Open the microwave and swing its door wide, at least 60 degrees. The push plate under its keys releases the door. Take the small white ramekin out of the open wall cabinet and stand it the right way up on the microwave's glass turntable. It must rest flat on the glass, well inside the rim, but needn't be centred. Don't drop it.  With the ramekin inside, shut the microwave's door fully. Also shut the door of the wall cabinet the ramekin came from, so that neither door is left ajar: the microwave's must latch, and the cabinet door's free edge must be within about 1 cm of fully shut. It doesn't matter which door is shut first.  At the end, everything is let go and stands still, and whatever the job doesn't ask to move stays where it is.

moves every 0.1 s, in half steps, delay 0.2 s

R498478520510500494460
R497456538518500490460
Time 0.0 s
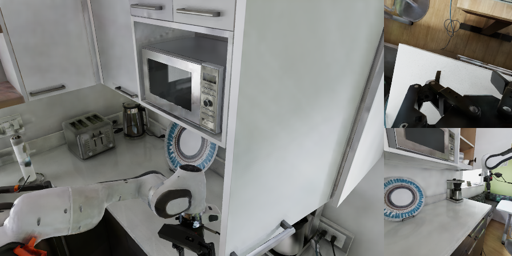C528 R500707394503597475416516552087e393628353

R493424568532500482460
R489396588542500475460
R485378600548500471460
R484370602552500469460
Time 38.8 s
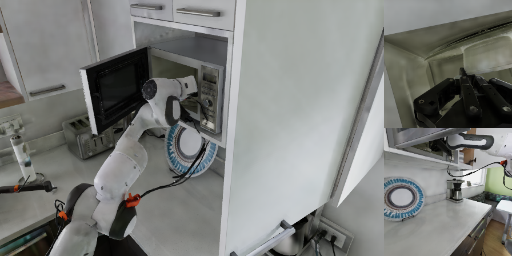C528 R512609543556531577427475564007e431651403

R481524536496494494493
R479524534496494494493
R477524534496494494493
R476524532494492494493
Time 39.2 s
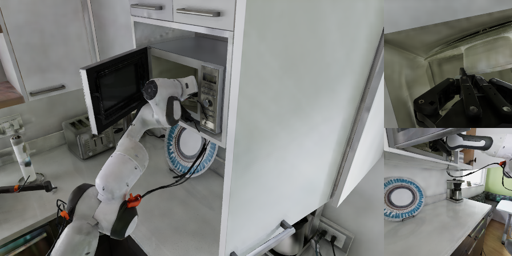C528 R513609543556531577427474564007e431652404

R476524532494492494493
R476524532494492494493
R474524532494492494493
R476524530496494494493
R478524528496494496493
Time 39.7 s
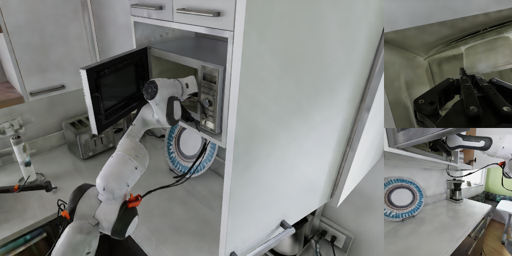C528 R513609544556530577427475563007e431653405

R480524526496494496493
R484524522496496498493
R486524520496496498493
R486524520496496498493
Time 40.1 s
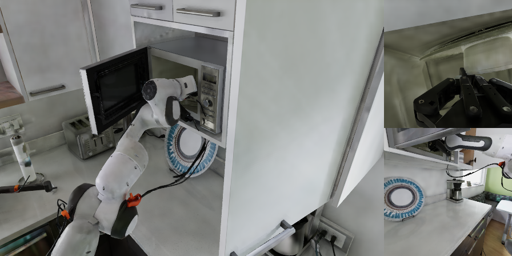C528 R511609545556530577426476563007e431653405

R488526520496496498528
R488526520496496498528
R488524520496496498526
R488516512496498498517
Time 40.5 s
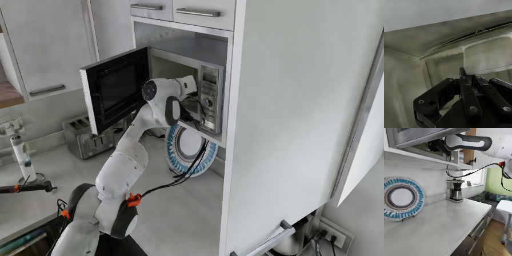C528 R511609545556530577426476563012e431653406

R492512508496498500508
R494510504
R496510502
R498510502
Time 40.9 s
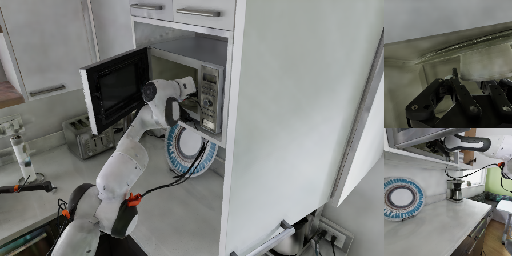C528 R510610547555530578425477562034e431654406

R498510502
R498510502
R498510502
R498510502
R496500496
R494490490
R492476482
R490462472
R477452454
R463444439
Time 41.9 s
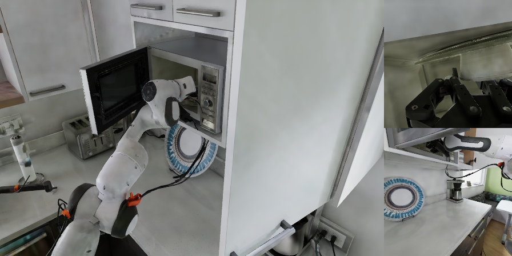C528 R510610547555530578425479562034e430653406

R445450421
R433462405
R429476405
R425494401
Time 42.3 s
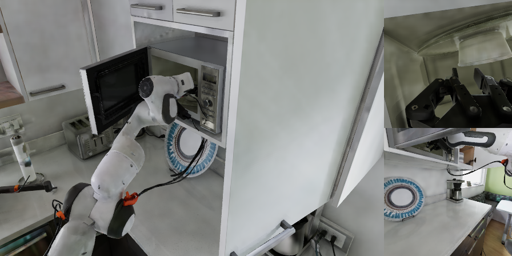C528 R507604542555530578424478562034e428649401

R422508397
R420516393
R439516411
R439518407498506498500
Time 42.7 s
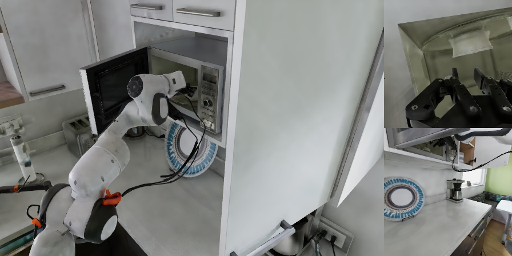C528 R498601532553530579424477560034e420638388

R437518407
R433516399
R447512411
R443510407500506496465
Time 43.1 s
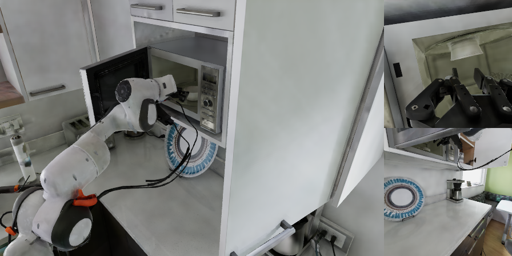C528 R490603523553531579423477560034e408631378

R439508405500504496465
R431510401500502496469
R441506419502502496479
R433506421502500494488
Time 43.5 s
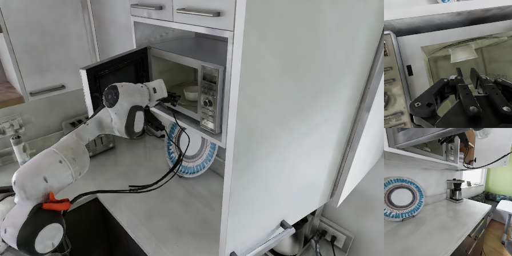C528 R483604514553532579423478560016e395629370

R427510425500496492500
R417512423500494490500
R433508435500496492500
R429508433500496492500
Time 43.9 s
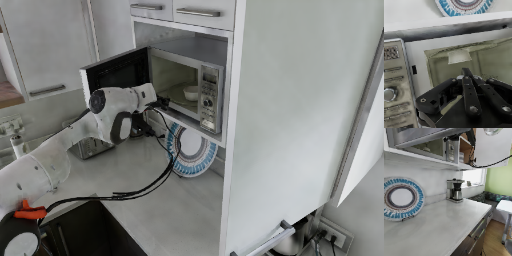C528 R474605506552532579422481559000e385629363

R423510431500494490500
R415512429498490490500
R429510439500492492500
R427510435500492492500
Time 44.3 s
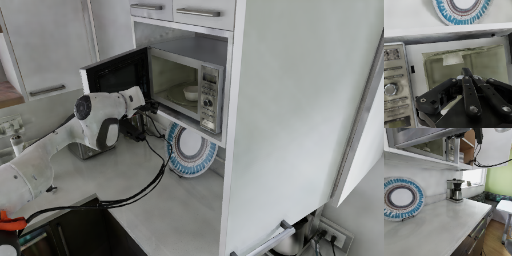C528 R464606499550532580419486557000e378630355

R423512433498492492500
R415514429498490490500
R429512439498492492500
R427514435496492494500
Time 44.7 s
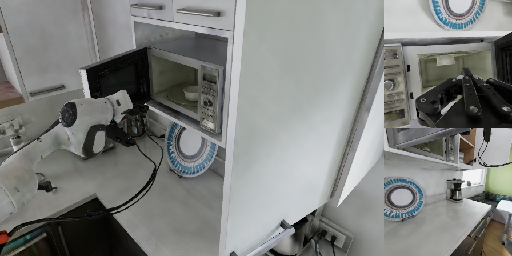C528 R454607493547531582415490552000e372632346

R429516437496492494500
R429516439496492494500
R433514441496492494500
R449514451498494496500
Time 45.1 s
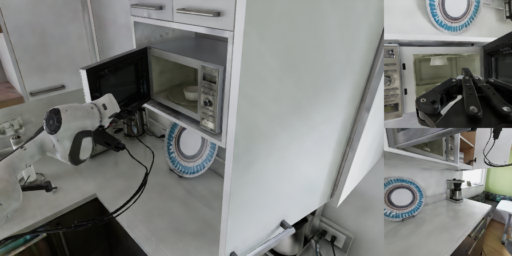C528 R444608487545531584413495549000e368636338

R457512457
R465512463498496498500
R468510466
R470508468
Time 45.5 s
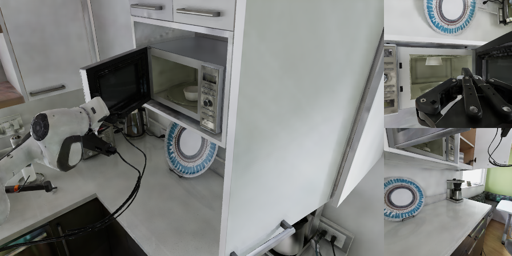C528 R437609482543531585411498546000e365639332

R472506470500496498500
R474506470
R474508472
R474508472498498500500
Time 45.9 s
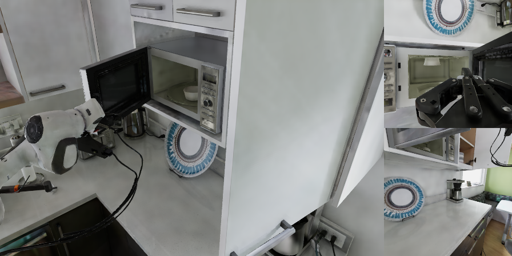C528 R434610480542531585410500544000e363640329

R480506474
R484504478
R488504482
R490504484
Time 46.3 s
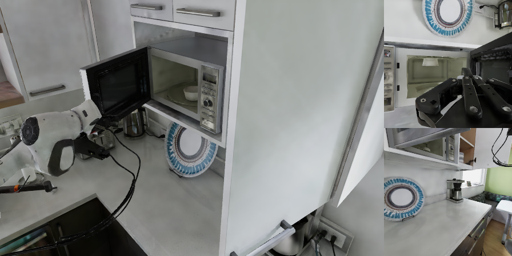C528 R432610478541532585410501544000e363641327

R492504486
R492504486
R492502486
R494502488
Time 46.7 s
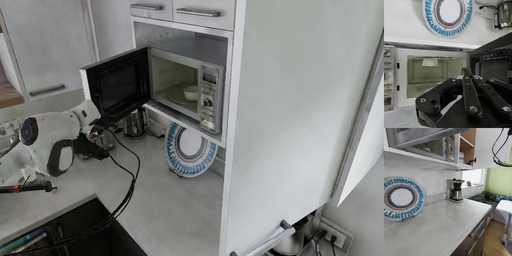C528 R432610478541532585410501543000e362642327

R498502492
R500502498
hold
R504500504
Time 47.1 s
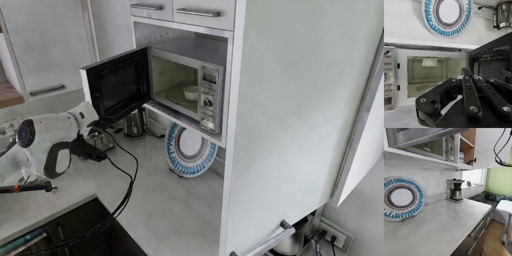C528 R430611476541532586410500543000e361643325

R504498504
R502498504
R502496504
R502496504
R502496504
R502496504
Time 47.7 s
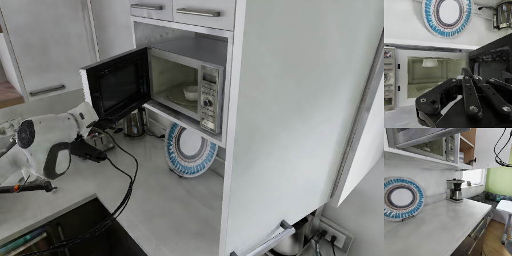C528 R430611476541532585410500543000e361643325

R502496504
R500494504
R500494504
R500494502
R500496502
hold
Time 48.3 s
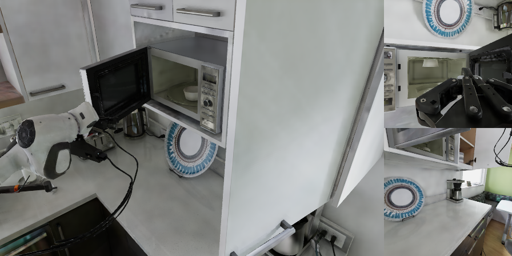C528 R431611476541532585410500544000e361643326

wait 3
R474500490
R450500483502500500500
R422500477
R404504471504500502500
R410510467
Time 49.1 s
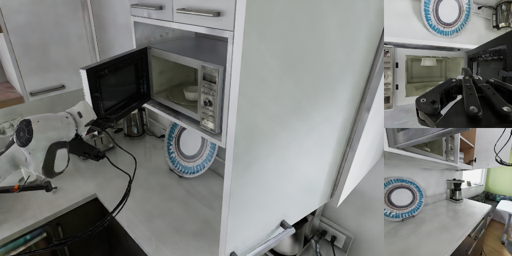C528 R427610477541531586410501543000e360644325

R412514475
R414518485
R426518491500506504500
R428518505500506502500
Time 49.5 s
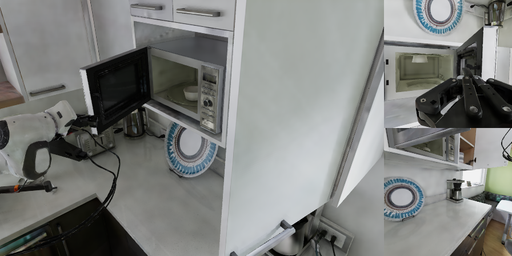C528 R413608475539530587409501541000e355648322

R428512515500506502500
R438508517500506504500
R442504533500506504500
R447500545500506504500
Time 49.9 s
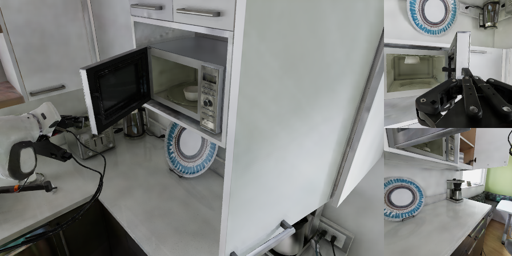C528 R400611478539530587409501541000e351651323

R459498541500506504500
R475498558
R491496572
R517494580
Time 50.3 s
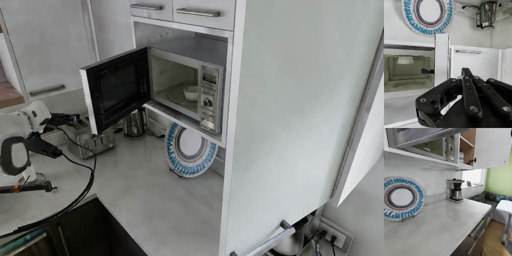C528 R392611484540529587409501542000e348651327

R535492581
R549488561
R551486539
R546486515
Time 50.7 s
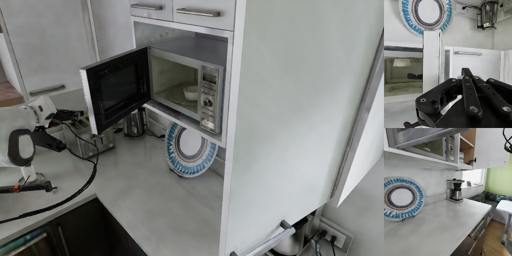C528 R394612494541531586410500543000e348647335

R542486495
R550486479
R556490471502502494500
R565496463502504496500
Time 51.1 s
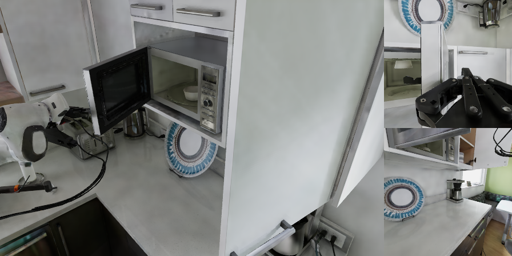C528 R401612498541532585410498544000e351644340

R575502457502506496500
R557506463502504496500
R563508463500506496500
R567508463500506496500
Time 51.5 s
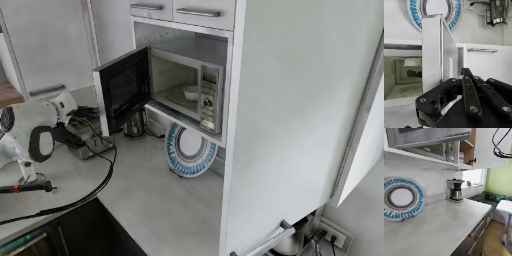C528 R411610494544531584412498547000e352643339

R573508461500506494500
R585506463500508494500
R589508465502508494500
R594508469500510496500
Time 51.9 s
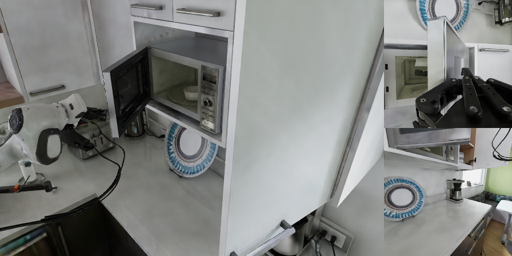C528 R422610489547532582413498550000e354642338

R570508477500508494500
R572506483500508494500
R580504487500508494500
R594504487500510494500
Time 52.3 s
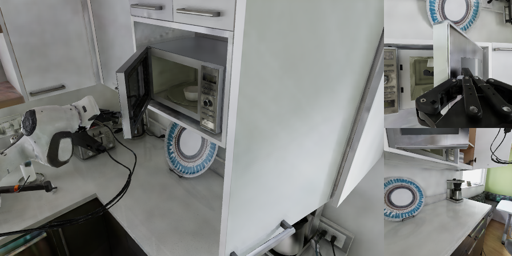C528 R434610486550532581416497553000e356641339

R578504489500510494500
R580502493500510492500
R582500499500510492500
R590496501498510492500
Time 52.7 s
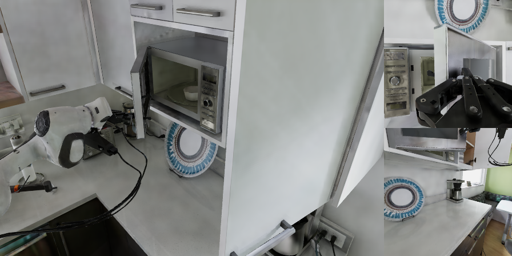C528 R446611485553532579418497557000e359638341

R574496503498508494500
R578492509498508494500
R582492515500508494500
R590490519500510494500
